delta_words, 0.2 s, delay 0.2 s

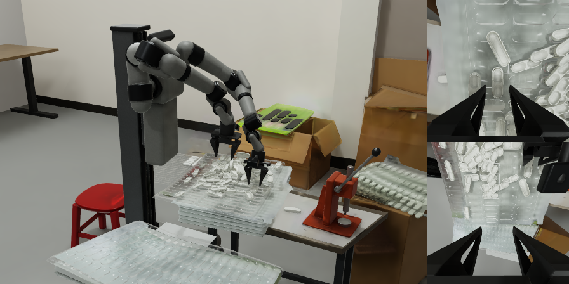R 41 632 1581, -9 100 2, 94 9 -33, 59. L 170 793 1679, -13 94 -31, -95 -2 32, 44. Camera 899, 0 34 94, 100 0 0

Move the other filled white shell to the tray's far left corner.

R up 2 near 2 tipright 1 open 1 L right 2 down 1 near 1 tipright 1 open 1
